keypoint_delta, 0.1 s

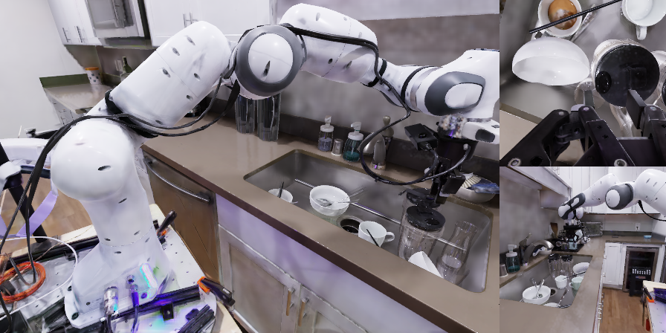R 493 374 528, 1 100 -5, 33 5 94, 38. Camera 480, -1 47 88, 100 1 0

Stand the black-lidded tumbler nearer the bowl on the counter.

R507535499505500506502499497
